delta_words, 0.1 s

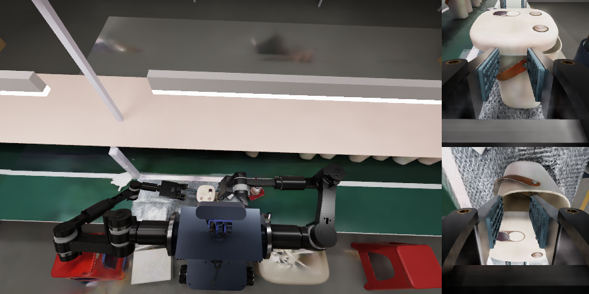R 5 1227 353, -30 95 2, -6 1 -100, 28. L -140 1249 358, 94 33 -5, -5 0 -100, 29. Camera 1422, 2 88 48, 100 -2 0

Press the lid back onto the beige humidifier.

R right 2 near 4 tipaway 0 open 2 L right 4 up 2 near 3 tipaway 0 open 1
